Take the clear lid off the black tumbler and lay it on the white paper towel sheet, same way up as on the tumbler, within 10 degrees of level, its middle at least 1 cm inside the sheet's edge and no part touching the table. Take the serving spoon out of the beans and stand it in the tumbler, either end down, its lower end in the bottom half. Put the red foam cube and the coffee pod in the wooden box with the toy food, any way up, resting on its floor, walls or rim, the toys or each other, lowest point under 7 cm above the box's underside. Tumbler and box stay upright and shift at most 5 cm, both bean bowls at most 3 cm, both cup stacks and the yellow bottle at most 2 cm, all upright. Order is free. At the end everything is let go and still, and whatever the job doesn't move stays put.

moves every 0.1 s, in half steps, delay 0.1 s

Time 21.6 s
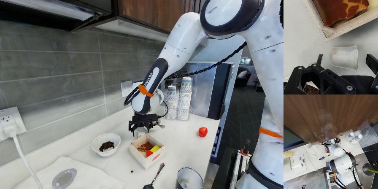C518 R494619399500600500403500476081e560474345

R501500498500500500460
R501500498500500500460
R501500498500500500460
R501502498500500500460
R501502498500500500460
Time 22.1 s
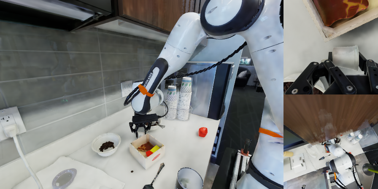C518 R494619399500600500403500476049e560473345

R501502498500500500460
R501490498500500500460
R501478498
R502448497500492500490
R503420495500484500490
R507396485498478499490
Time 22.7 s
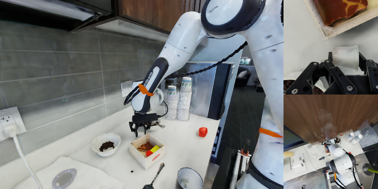C518 R493616399499600501404499473049e562472343

R511386476499474497490
R517390459499472497490
R522400443500470496490
R531426422500470496490
R535448408502472494490
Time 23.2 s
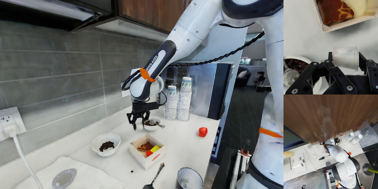C518 R491600395497600499409497460049e569466337

R536464400502472494490
R538478396502472494490
R537484398503474495490
R536506411505474496490
R534524425505474496490
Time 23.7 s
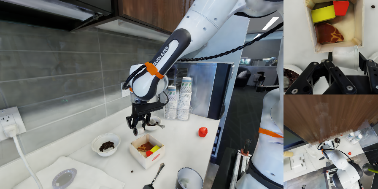C518 R493597375499600497417498444049e576461330

R529546455507480497490
R523556479506488499490
R517558496506494499490
R511554505504496498490
R506548506
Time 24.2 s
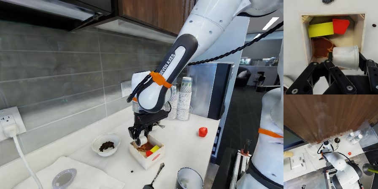C518 R496604368499600498422498438049e575461329

R505540508
R505526508
R503520509
R502516508
R502518508
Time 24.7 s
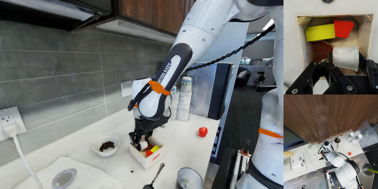C518 R497611368499600498422498438049e571463331

R502520508
R502522508
R502518508
R502512508
R502506508
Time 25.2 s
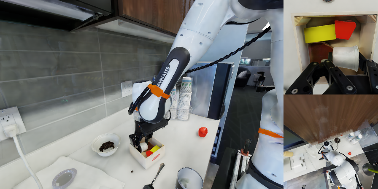C518 R497614368499600498422498438049e569464333

R501502510
R501500510
R502500508
R500500507
hold
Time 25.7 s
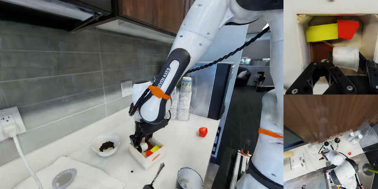C518 R497614369500600499423499436049e569465333

hold
R497500498
hold
hold
hold
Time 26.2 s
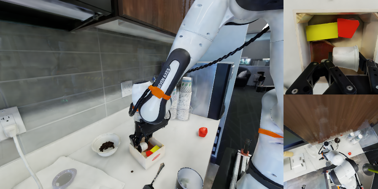C518 R497614369500600500423500437048e569465333

hold
hold
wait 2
R501500498500500500514
R501500498500500500511
R501460498500500500511
